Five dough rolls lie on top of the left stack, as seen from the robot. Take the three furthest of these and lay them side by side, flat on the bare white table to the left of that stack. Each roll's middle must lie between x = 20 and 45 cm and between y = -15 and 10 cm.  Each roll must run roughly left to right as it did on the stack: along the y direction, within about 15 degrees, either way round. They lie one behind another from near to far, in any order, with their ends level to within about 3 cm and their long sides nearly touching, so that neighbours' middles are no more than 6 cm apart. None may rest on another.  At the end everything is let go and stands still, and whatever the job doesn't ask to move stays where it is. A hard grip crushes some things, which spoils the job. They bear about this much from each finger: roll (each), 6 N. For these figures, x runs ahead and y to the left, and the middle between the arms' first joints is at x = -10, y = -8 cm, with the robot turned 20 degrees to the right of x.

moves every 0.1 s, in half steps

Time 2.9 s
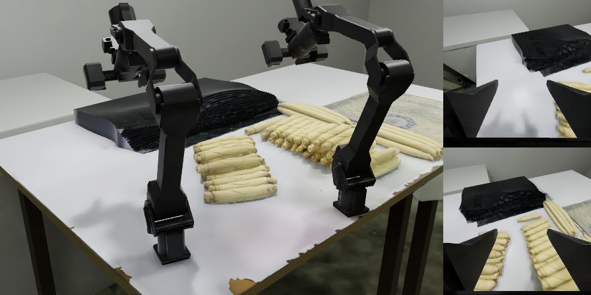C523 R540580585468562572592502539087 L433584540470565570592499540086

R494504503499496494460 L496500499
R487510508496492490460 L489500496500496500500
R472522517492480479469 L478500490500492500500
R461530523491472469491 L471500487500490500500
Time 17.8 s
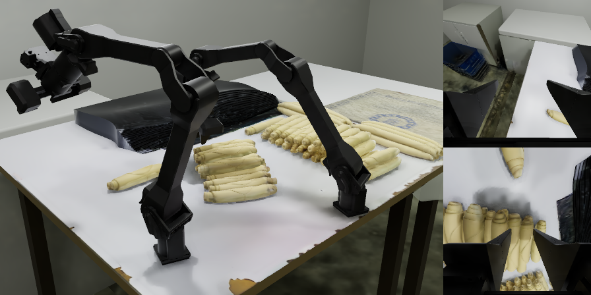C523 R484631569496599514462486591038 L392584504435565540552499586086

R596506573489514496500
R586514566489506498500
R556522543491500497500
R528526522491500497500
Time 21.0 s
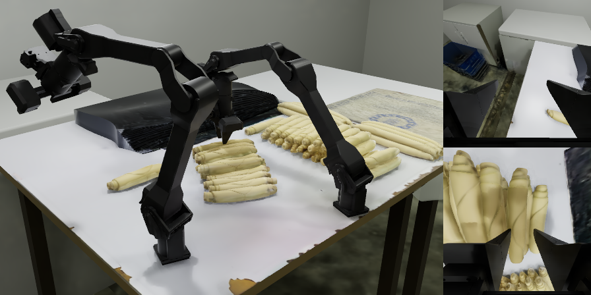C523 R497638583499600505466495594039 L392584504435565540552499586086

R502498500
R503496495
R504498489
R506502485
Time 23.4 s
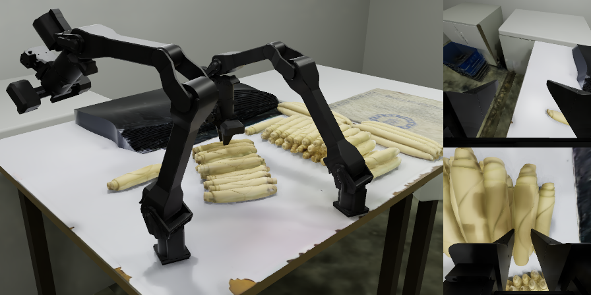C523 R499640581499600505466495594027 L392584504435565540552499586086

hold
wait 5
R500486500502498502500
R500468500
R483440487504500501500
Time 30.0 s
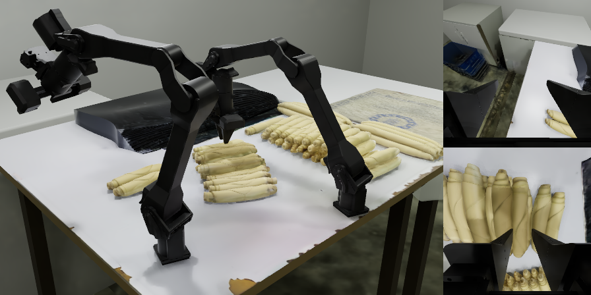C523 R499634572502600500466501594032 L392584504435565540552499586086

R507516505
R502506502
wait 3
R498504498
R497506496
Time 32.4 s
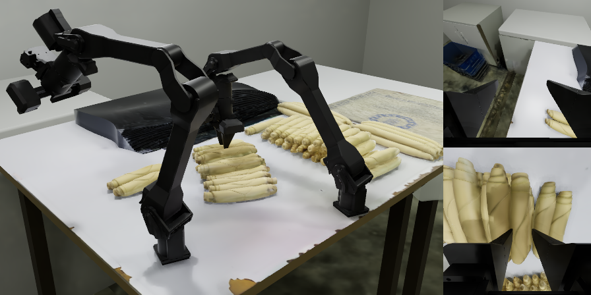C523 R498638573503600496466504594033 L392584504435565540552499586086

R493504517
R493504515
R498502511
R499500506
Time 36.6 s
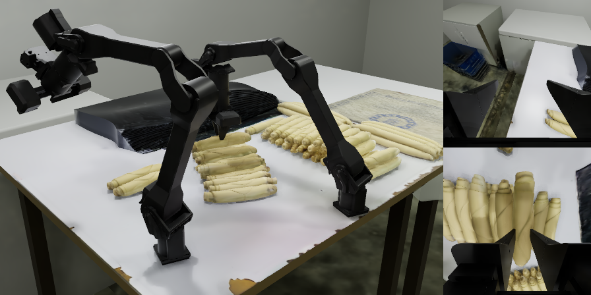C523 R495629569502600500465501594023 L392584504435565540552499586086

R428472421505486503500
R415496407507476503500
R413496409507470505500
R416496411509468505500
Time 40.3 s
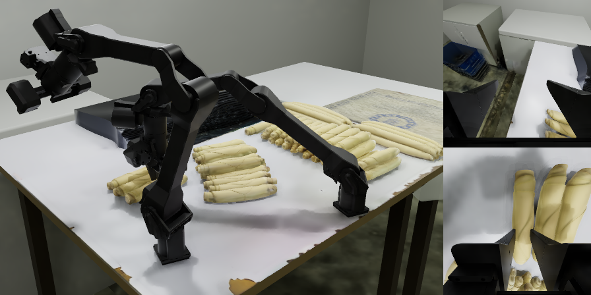C523 R455645526497600506433494574023 L392584504435565540552499586086

R500504500500500498506
hold
hold
hold
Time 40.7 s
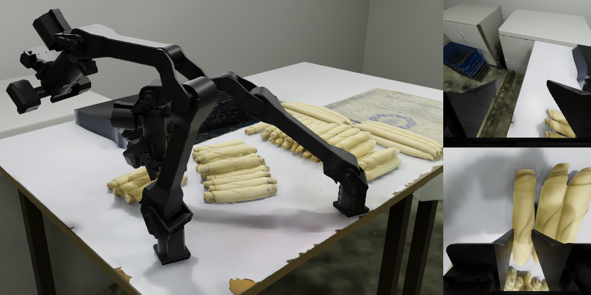C523 R454646526498600506433494574029 L392584504435565540552499586086

hold
R502486500503500504500
R500474500507500507500
R504448499508498509500
R509426505510500508500
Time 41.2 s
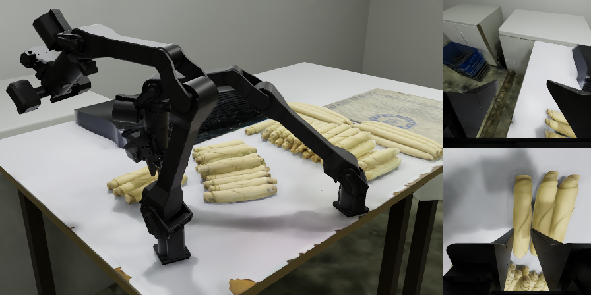C523 R455639526493599509433489573029 L392584504435565540552499586086

R524418522507500505531
R536420543505500503531
R542436556500500502519
R542448558
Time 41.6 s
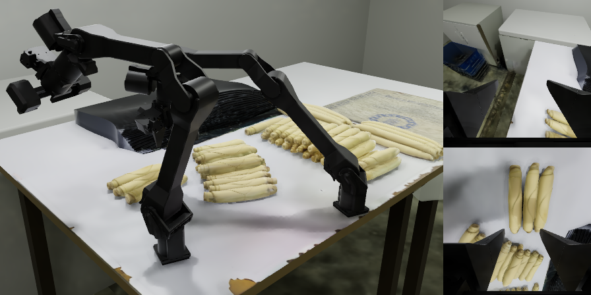C523 R462624534491599512433485573061 L392584504435565540552499586086

R534468543
R524480530
R510490512
R505496503
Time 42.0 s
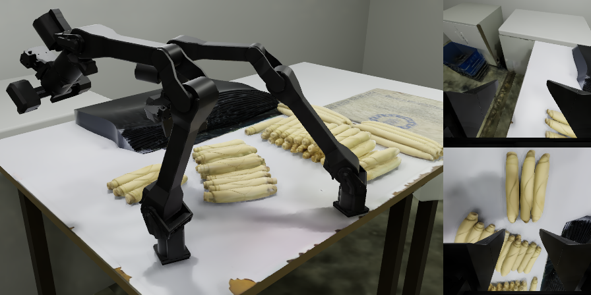C523 R466620539491599512433486573060 L392584504435565540552499586086

hold
hold
hold
hold
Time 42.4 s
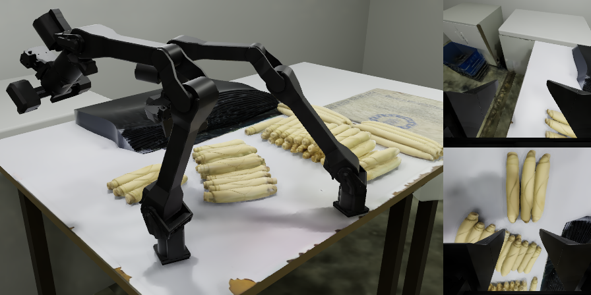C523 R466620539491599511433486573060 L392584504435565540552499586086

hold
hold
hold
hold
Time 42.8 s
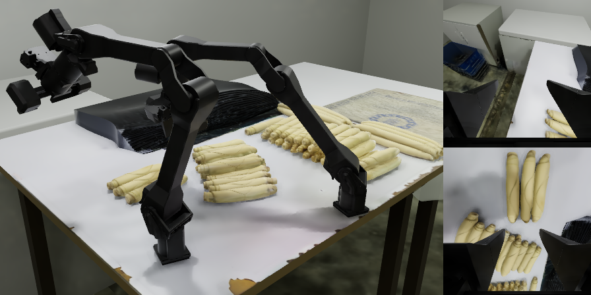C523 R466620539491599512433486573060 L392584504435565540552499586086

hold
hold
hold
hold
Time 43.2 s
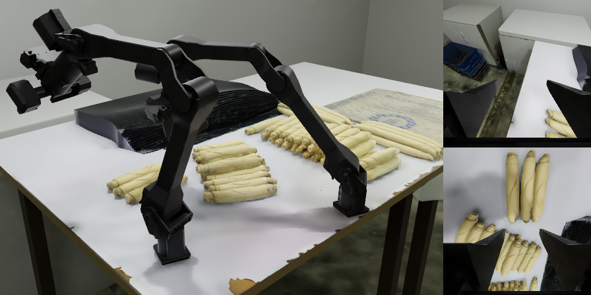C523 R466620539491599512433486573060 L392584504435565540552499586086

hold
hold
hold
hold
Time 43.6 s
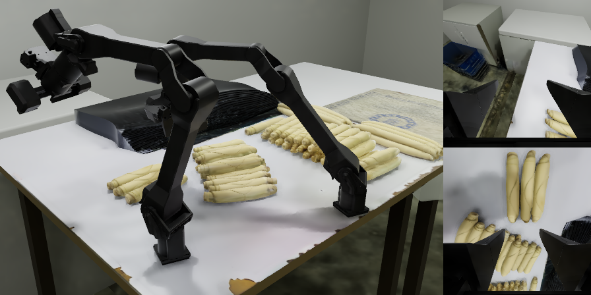C523 R466620539491599512433485573060 L392584504435565540552499586086

done
